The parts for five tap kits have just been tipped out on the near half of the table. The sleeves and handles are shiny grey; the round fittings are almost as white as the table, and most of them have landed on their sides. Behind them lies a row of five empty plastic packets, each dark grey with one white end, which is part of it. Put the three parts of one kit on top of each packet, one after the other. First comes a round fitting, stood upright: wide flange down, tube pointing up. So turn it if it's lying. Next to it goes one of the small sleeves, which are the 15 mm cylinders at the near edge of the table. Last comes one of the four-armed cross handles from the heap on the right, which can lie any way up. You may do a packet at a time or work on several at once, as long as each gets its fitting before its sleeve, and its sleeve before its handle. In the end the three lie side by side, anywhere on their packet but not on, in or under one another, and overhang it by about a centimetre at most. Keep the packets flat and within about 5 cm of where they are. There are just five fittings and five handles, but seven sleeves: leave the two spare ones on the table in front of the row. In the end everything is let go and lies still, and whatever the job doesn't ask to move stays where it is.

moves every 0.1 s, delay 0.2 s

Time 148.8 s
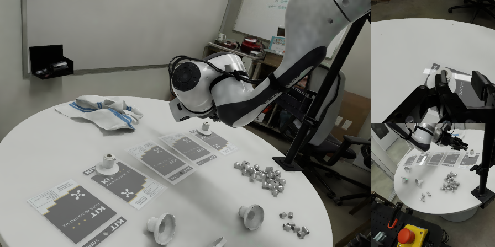C524 R542581448540559570591486460038e589465350

R518506436458494493507
R518506437458493494505
R518506438458493494500
R519505438457493495500
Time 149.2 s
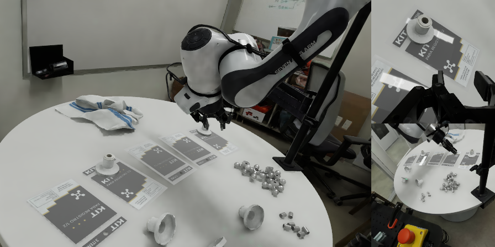C524 R545582429541581543591465478046e596453353

R518505438457493496500
R517506439457492498500
R516507439456492499500
R515508439455492501500
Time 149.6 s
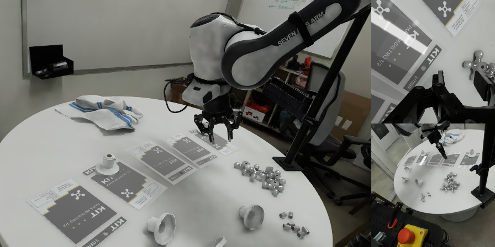C524 R549582410543590510590457505045e603450357

R513511438455493503500e512526515
R511513439454494505500e511534516
R509514439454494506500
R507515441454495508500
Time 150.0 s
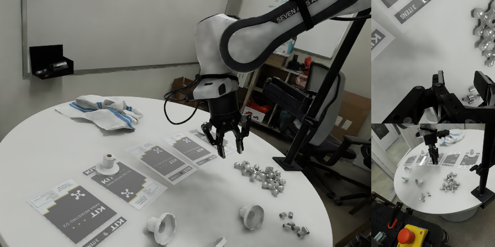C524 R554582390543587475588465532045e608452361

R505515441454496510500
R505521451462498509500
R505525461470500507500
R503522477480502504500
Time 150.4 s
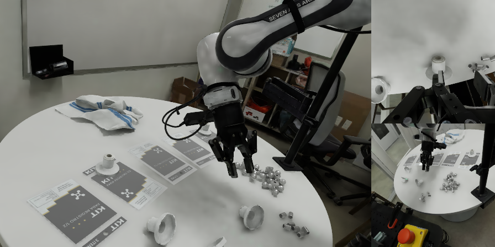C524 R557583371542572445586488550045e612460364

R500515489487503502500e503533505
R498509498492504500500
R498505502495504500500
R500505505496503499500
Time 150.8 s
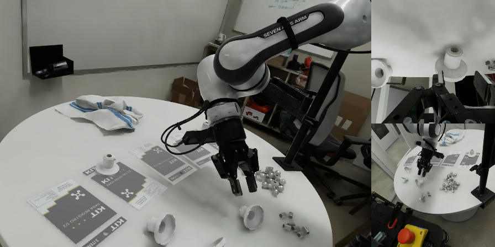C524 R558587364540566436585498552045e613467366

R502506504496503499500
R501507504497503499500
R499507505498503500500
R498504506
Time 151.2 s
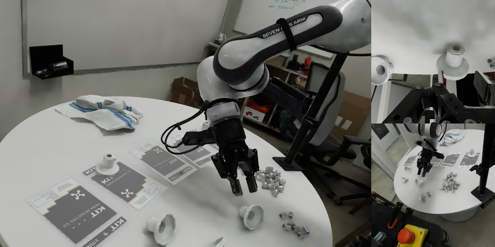C524 R559588364540564434586499551045e614469366

R498500505
R499498504
R500497502
R501498501
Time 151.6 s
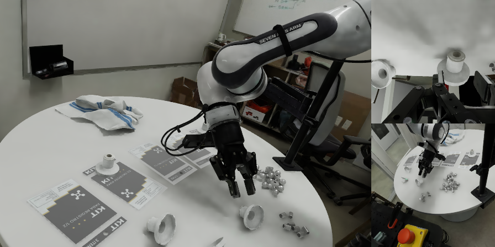C524 R558589365538563432587500549045e614472367

R501498500
R501498499
R501498499
R501498499
R502498500
R502498500
R503499500
R503499500
R503500499
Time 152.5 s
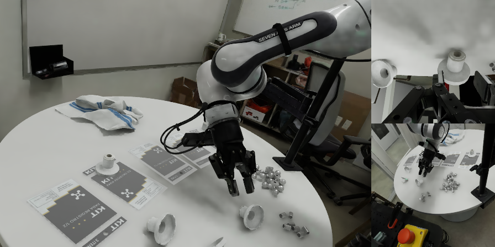C524 R557589365538563432587500549045e614471367

R502500500
R502501500
hold
hold
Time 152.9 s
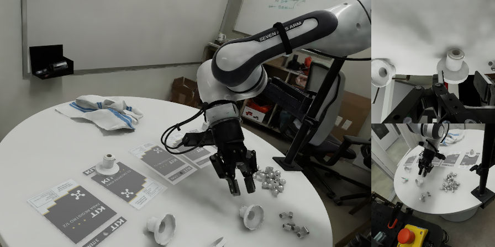C524 R558588365539563433587500550045e614471367

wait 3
R502508496
R504514493500502500500
R504515493
R503517492
